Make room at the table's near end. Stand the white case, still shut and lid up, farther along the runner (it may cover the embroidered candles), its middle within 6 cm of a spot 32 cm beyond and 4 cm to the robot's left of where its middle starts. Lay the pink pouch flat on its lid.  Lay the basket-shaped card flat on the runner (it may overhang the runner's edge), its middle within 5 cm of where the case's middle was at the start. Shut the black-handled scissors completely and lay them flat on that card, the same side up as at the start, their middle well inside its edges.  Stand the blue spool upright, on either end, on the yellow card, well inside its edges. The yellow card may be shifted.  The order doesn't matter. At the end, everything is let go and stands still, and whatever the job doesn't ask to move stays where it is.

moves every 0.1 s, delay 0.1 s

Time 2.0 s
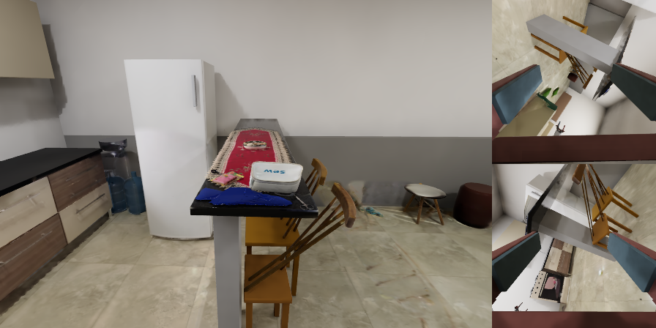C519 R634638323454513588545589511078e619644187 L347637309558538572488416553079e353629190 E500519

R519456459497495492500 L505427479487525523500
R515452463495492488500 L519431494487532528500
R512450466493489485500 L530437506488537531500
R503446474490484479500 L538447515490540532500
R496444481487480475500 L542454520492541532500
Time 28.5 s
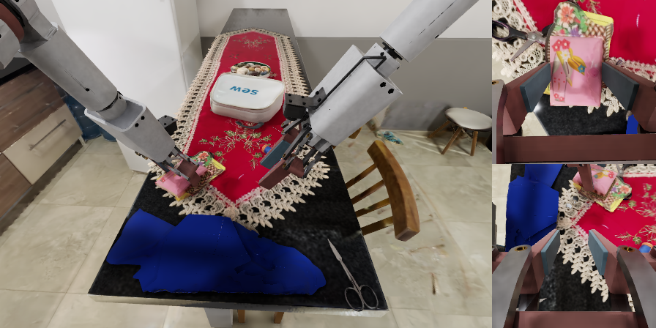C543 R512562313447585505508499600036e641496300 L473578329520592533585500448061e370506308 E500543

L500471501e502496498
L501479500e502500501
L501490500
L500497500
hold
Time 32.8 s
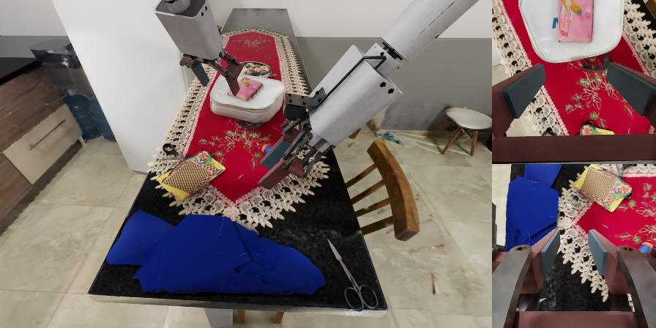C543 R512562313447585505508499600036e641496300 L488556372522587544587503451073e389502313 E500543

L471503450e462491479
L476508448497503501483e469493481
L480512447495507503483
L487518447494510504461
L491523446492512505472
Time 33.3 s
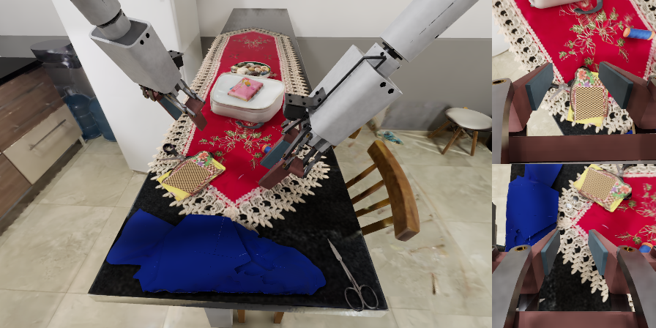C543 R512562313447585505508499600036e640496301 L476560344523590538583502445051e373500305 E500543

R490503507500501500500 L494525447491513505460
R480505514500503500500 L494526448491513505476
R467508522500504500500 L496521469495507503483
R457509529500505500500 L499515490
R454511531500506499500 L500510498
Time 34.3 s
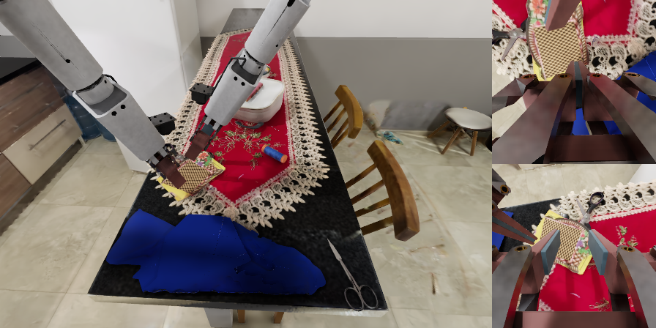C543 R478569337448584514524498597036e607496312 L473574320521595522572500430000e370504306 E500543

R498511501
R500508500
R500504499
hold
hold
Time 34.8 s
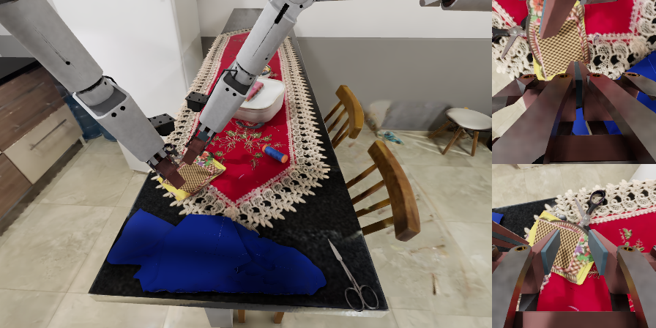C543 R477573338449585515525498597036e604498314 L473575320521595522571500430000e370506308 E500543

hold
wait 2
R500503500 L500503500
R500506500 L500507500
R500511499 L499511500
R500514499500501500500 L500513500
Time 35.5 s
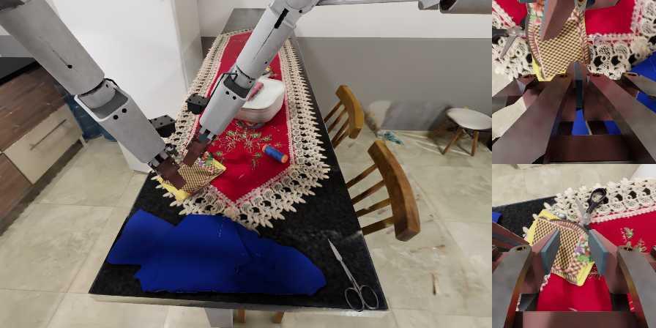C543 R477575338449584515525498597036e604498314 L474576320522595522571500430000e370507308 E500543

R500513499 L500512500500501500500
R500510499 L499509500e500513507
R503505507500501500500 L499504500e501512507
R505501514500502500500 L500502499
R511501521500504500500
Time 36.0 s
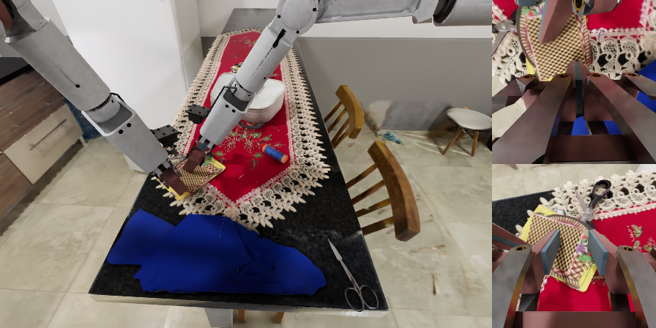C543 R476579338448584515526498597036e604499315 L474580321522595523571500430000e369511311 E500543

R516502526500505500500
R523502520499506500500
R529502513499507500500 Le502509506
R532502501500506500500 Le503510507
R532502492501505499500
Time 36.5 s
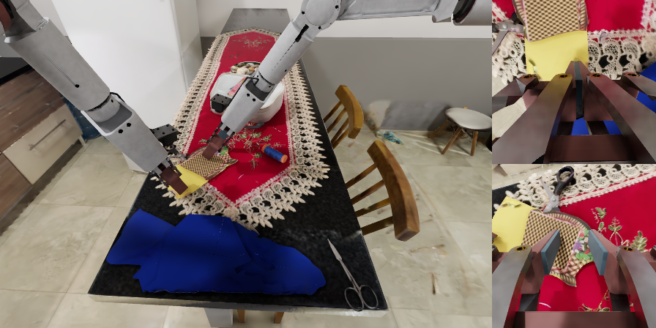C543 R487579348449583520536500593036e612499314 L473580321522595523571500430000e370513312 E500543

R530502485500504499500
R528501483500503500500
R527502481500503499500
R526502479 Le503511507
R525501479501501500500 Le503512507
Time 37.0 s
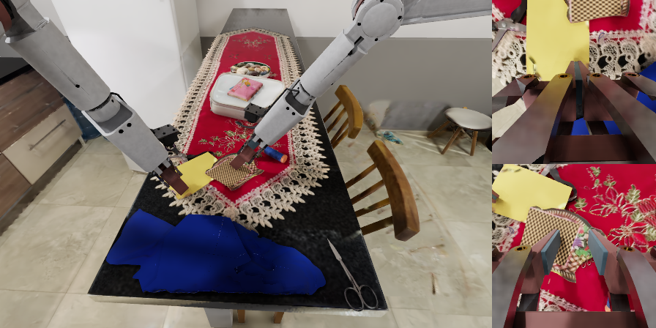C543 R502579340451584524543499590036e625494306 L474580321522595523571500430000e370514312 E500543

R525501478500502500500
R526501478
R525500478
R525501478
R525501479 Le503510506
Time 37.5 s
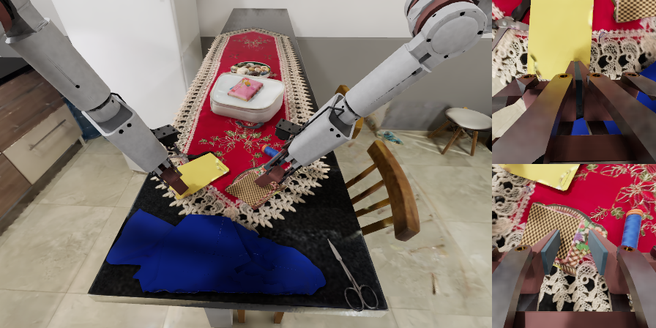C543 R514580328452584525544499590036e637491298 L474580321522595523571500430000e370517314 E500543

R521501484 Le504511507
R517500489
R509500494
R503500498
hold
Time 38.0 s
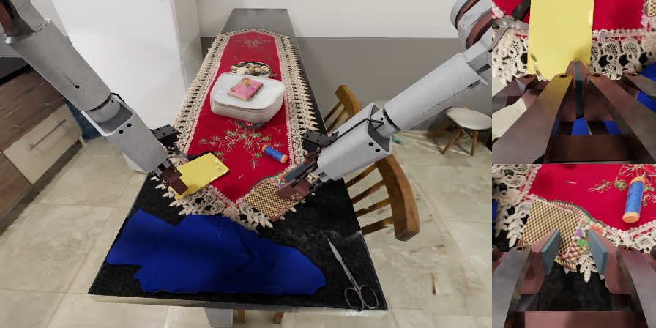C543 R523580322452584525544499590036e645491292 L473580321522595523571500430000e371519315 E500543

hold
hold
hold
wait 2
R497487500 L500488501
R494472501 L500475502
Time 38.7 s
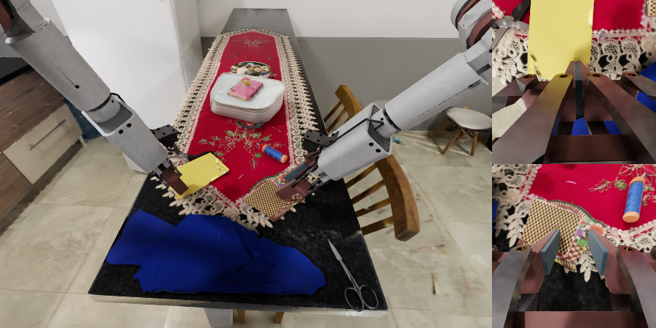C543 R523580322452584525545499590036e643490292 L473580321522595522571500430000e372519315 E500543

R470474505500505499500 L496475519496493503500
R449482510499511497500 L493479534492486506500
R439492508498511495500 L492489541489483507500
R437498509498511495500 L491496543489483507500
R437501509498511496500 L490499544488482508500
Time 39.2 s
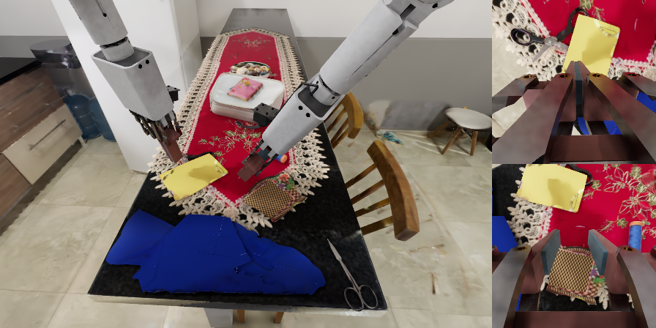C543 R503571325461587529558499581036e619480294 L470570335510599513584499445000e378513316 E500543

R437501508498511496500 L491501544488482508500e534490506
R456507505498508497500 L496507527493490505500e520494503
R475513502499504498500 L498510510498497502500
R491511501 L499509502
R497508500 L500507501
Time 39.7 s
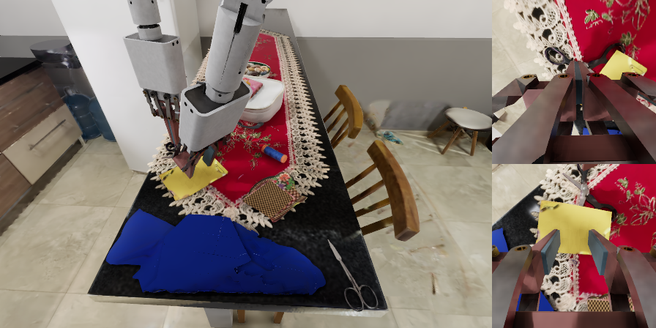C543 R481574328470590531569498572036e589478295 L466573349500600500593500463000e388511318 E500543

R499504501 L500504500
hold
hold
hold
R499502500 L500503500
R499505500 L499506500
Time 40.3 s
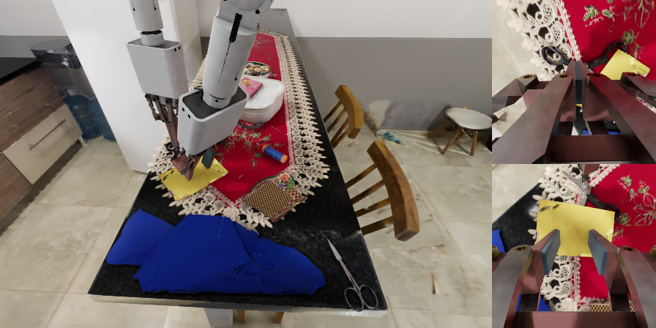C543 R480575329470590531570498572036e587478296 L467574348500600500593500462000e388512318 E500543

R499508501500502501500 L498511500501501500500
R498511501500503501500 L498515501501502499500
R498509500 L498513500
R498507500500501500500 L498509500
R503504505 L499504500
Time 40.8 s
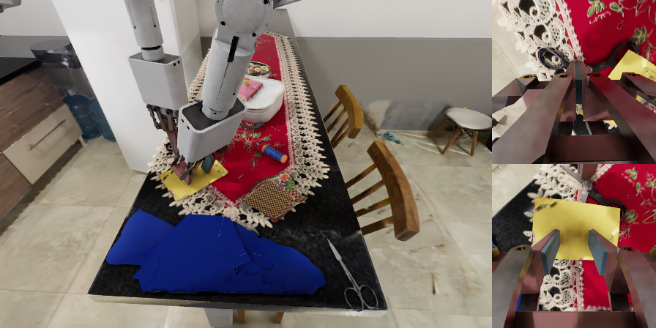C543 R479579329470590532572499569036e586479296 L466580349501600501592500461000e386515319 E500543

R508501509 L500502500
R513501514500502500500e513507510
R518501519e516508511 L499502500
R520501519
R522502519500502500500
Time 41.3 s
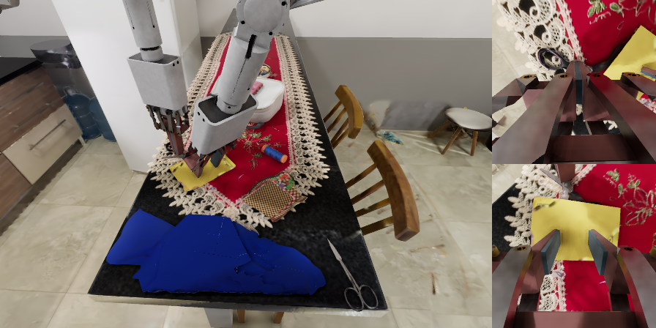C543 R484580336470590533573499568036e591481299 L466580349502600501592499461000e385515319 E500543

R522501518
R523500517
R519501513
R515502509
R507501505
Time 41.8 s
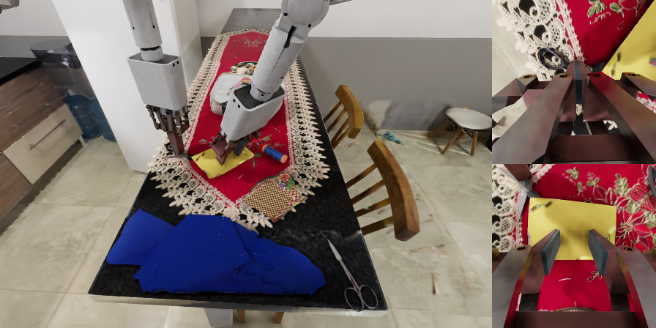C543 R495580344470589533574500567036e601483301 L466580349502600501592499461000e385515319 E500543

R502500501
hold
hold
R505501495
R509501490
R514501483
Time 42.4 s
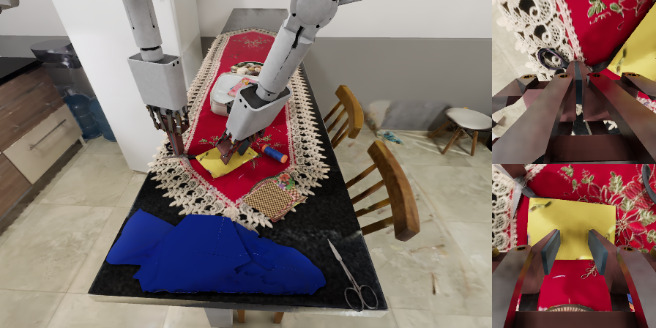C543 R497580344470589534574499567036e603482301 L466580349502600501592499461000e385515319 E500543

R518500479
R516500482
R513501486
R507490493 L499495500
R503479498 L499489500
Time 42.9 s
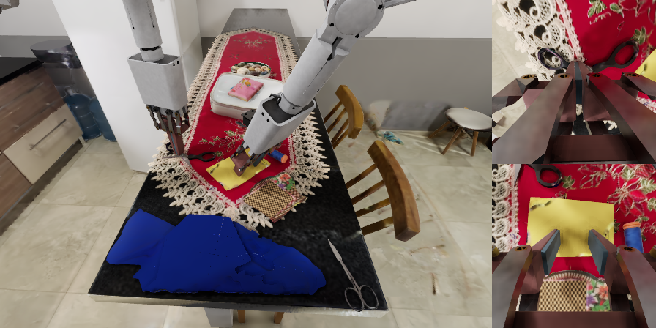C543 R505580335471590533574499567036e611479296 L466580349502600501592499461000e385515319 E500543

R507474506504498503500 L500493498500500501520
R515472513507497507500 L502498496500500500520
R526487519511494512507 L502502495500501500536
R531501524515492516507 L501503495500501500522
R530507519512494513508 L501503495500500500532
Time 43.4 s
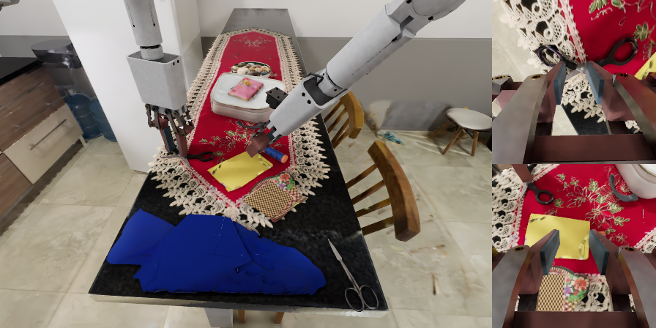C543 R512571341457580542569499572039e627480291 L466579348500600501592501460032e386514319 E500543

R523505514509496509500 L502504495500500500521
R512503507504498504500 L502505494500500500532
R504502501 L501506494500500500521
L501504497500500500514
hold
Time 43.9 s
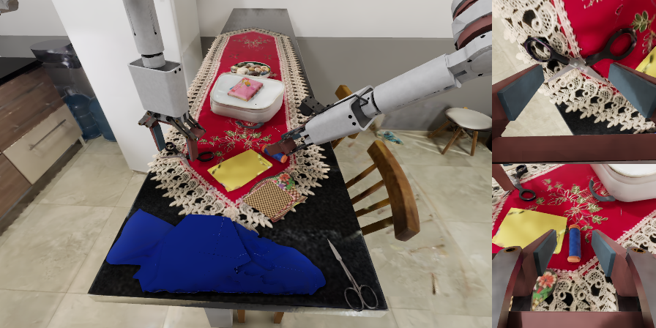C543 R520573346447570547565498576045e643486288 L467581345500600501592501460076e386515319 E500543

hold
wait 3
R499506501500501500495 L499502500
R499512502500502500500 L498505499499501500500
R500513501500501500491 L498508499
R500512500500500500494 L499510500
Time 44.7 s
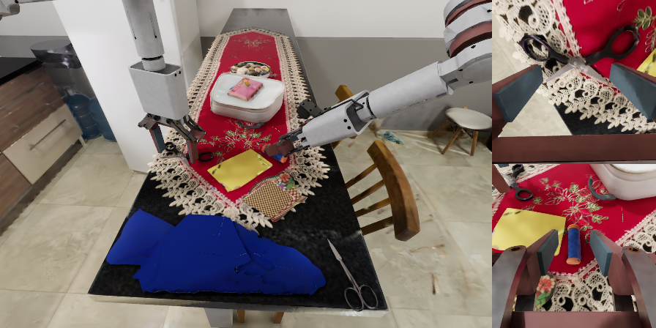C543 R520575347447570548567499575040e641485288 L467583344500600500592500460077e385516319 E500543

R501508500500500500486 L499508500
R501504499500500500489 L500506499
R501503499500500500489 L500501499500500501488
R501504499 L500497500500500501488
R500502500500500500487e495494497 L500495500500500500479
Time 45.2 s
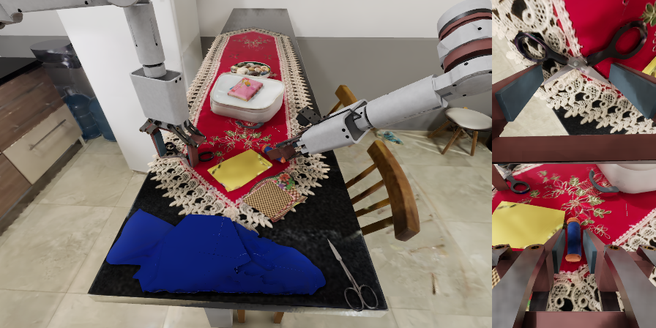C543 R520579347447570548566499575022e640485289 L466584344500600500592500460074e385517320 E500543

R500501500500500500489e495494496 L500496500500500500485
R501500501500500499492 L500496501500500500479
R500500500500500500492 L500498500499500500486
R500494500500500500492 L500496499500500500481
R501489500 L500497499500500500488
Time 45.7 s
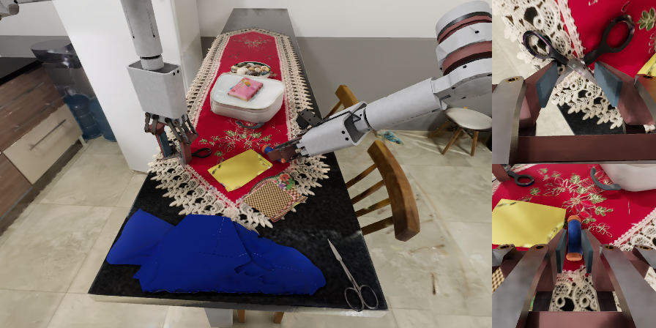C543 R520579346447570548566499575018e639483288 L466582345500600501592500460044e385516319 E500543

R499481500 L500497500500500500481
R499475500 L501498500500500500488
R500478501 L501499500500500500481
R500483501 L500499500500500500488
R500491500 L500499500500500500493
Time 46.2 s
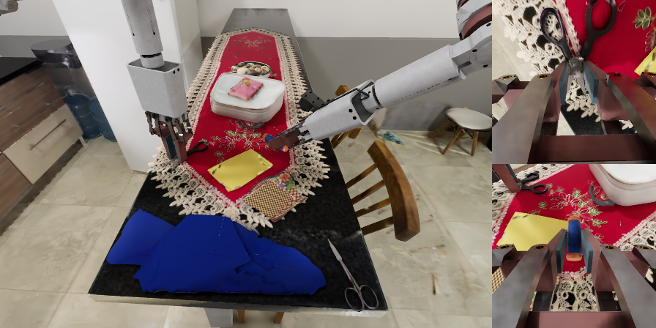C543 R520570346447570548566498575018e642483286 L466581345500600500592500460017e385515319 E500543

R499497500
L500499500500501500516
L500499500500500500516
L500499500500500500529
Re498496496 L500499500500500500520
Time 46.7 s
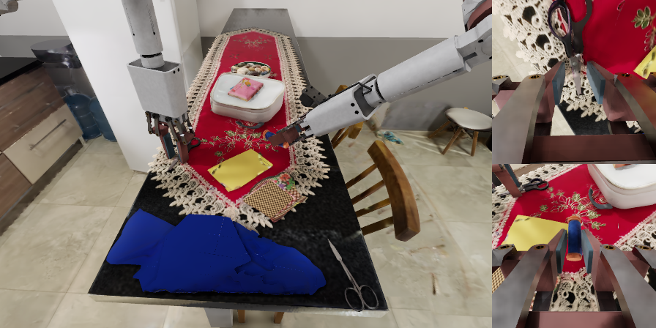C543 R520569346447570548566498575018e642483285 L466581345500600500592500460031e385515319 E500543

Re497495496 L502499504500500500516
L504499508500500500506
L507499513500500500512
L509500517500500500509
L511500518500500500514
